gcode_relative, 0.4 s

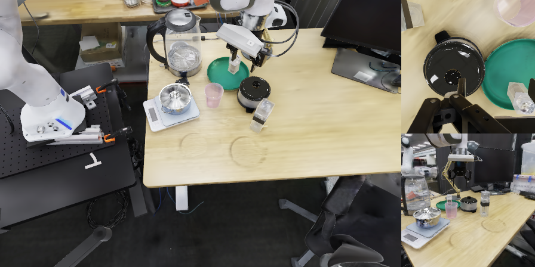R 669 -113 172, -1 0 -100, -50 86 0, 78. Camera 332 -597 760, 15 42 -89, 94 -34 0

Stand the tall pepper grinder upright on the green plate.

G91 G1 X2.6 Y-54.4 Z12.0 A-0.3 B-0.1 C1.9 S77.9
